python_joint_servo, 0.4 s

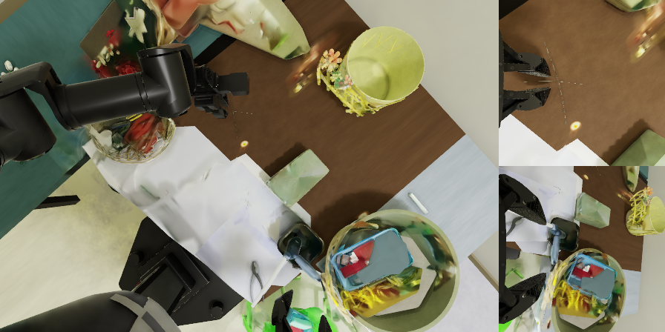R joints 37 -9 -2 -160 -5 82 8, 266 -210 197, 56 14 -82, 20 -98 -3, 92. L joints -23 44 -36 -85 12 59 -36, 432 334 30, 19 -18 -97, -66 -75 1, 20. Camera 341 99 840, 4 5 -100, 77 -64 0
right.servo_j([0.647, -0.163, -0.036, -2.795, -0.095, 1.427, 0.136])
right.gripper.move(0.092)
left.servo_j([-0.394, 0.762, -0.634, -1.481, 0.206, 1.023, -0.620])
left.gripper.move(0.020)

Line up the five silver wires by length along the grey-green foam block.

left.servo_j([-0.395, 0.748, -0.640, -1.453, 0.198, 1.004, -0.614])
